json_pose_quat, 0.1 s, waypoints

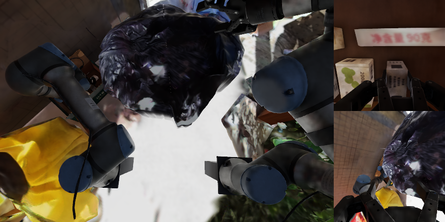R 425 -88 866, 38 66 -65, 0 -70 -71, 82. L 580 654 46, 1 0 -100, 79 -61 0, 39. Camera 76 -2 1183, 28 3 -96, 5 -100 -2
{"right": {"position": [0.425, -0.088, 0.866], "rotation": [0.377, -0.906, 0.075, -0.177], "gripper": 0.082}, "left": {"position": [0.580, 0.654, 0.046], "rotation": [0.000, -0.896, -0.443, -0.005], "gripper": 0.039}}

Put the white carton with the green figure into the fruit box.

{"right": {"rotation": [0.379, -0.906, 0.073, -0.175]}, "left": {"position": [0.579, 0.655, 0.049], "rotation": [0.001, -0.896, -0.444, -0.006], "gripper": 0.051}}
